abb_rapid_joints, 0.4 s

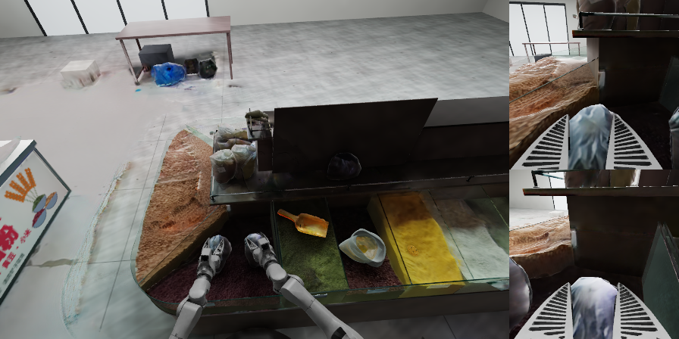R joints -40 -30 -37 -111 42 -31 -29, 648 -36 144, 87 27 -42, 30 -96 0, 71. L joints 59 24 14 -115 -26 27 15, 638 172 151, 94 -13 -33, -14 -99 0, 64. Camera -58 -26 1379, 70 -3 -71, -7 -100 -3
T_ROB_R: MoveAbsJ [-39.8,-30.1,-36.5,-110.6,42.3,-31.1,-29.2], vmax, fine, tool0;
T_ROB_R: g_MoveTo 70.6;
T_ROB_L: MoveAbsJ [59.3,23.9,14.0,-114.7,-25.6,26.7,15.4], vmax, fine, tool0;
T_ROB_L: g_MoveTo 64.5;

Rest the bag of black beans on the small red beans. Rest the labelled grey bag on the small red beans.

T_ROB_R: MoveAbsJ [-41.3,-31.7,-34.5,-116.0,44.8,-34.6,-31.3], vmax, fine, tool0;
T_ROB_R: g_MoveTo 96.9;
T_ROB_L: MoveAbsJ [61.8,24.6,12.2,-120.1,-26.5,29.8,16.3], vmax, fine, tool0;
T_ROB_L: g_MoveTo 91.0;
